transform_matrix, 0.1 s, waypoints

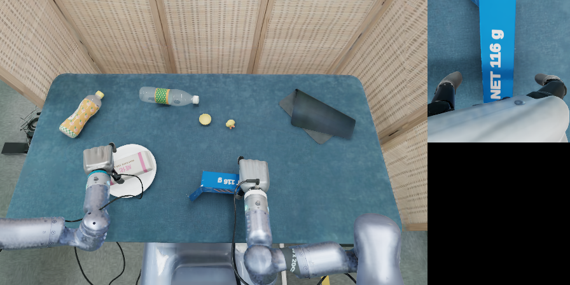R 366 -101 117, 1 24 -97, 100 -3 0, 95, tips 5 70 140, -2 152 142, -12 76 84, -30 80 77, -49 79 77. L 394 314 80, 9 -23 -97, 90 43 -2, 101, tips 7 63 137, 13 155 141, 24 86 75, 38 85 65, 53 88 52. Camera 197 -29 835, 37 2 -93, 6 -100 0
right matrix: 0.027 1.000 0.011 0.366 0.970 -0.028 0.241 -0.101 0.242 0.004 -0.970 0.117; gripper: 0.095; thumb: 0.005 0.070 0.140; index: -0.002 0.152 0.142; middle: -0.012 0.076 0.084; ring: -0.030 0.080 0.077; little: -0.049 0.079 0.077
left matrix: -0.426 0.900 0.088 0.394 0.871 0.435 -0.229 0.314 -0.244 -0.021 -0.969 0.080; gripper: 0.101; thumb: 0.007 0.063 0.137; index: 0.013 0.155 0.141; middle: 0.024 0.086 0.075; ring: 0.038 0.085 0.065; little: 0.053 0.088 0.052

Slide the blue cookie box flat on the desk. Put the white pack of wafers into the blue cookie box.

right matrix: 0.024 1.000 0.007 0.363 0.970 -0.025 0.241 -0.102 0.241 0.001 -0.970 0.099; gripper: 0.086; thumb: 0.005 0.074 0.138; index: -0.002 0.149 0.142
left matrix: -0.425 0.902 0.082 0.392 0.872 0.432 -0.232 0.313 -0.244 -0.027 -0.969 0.062
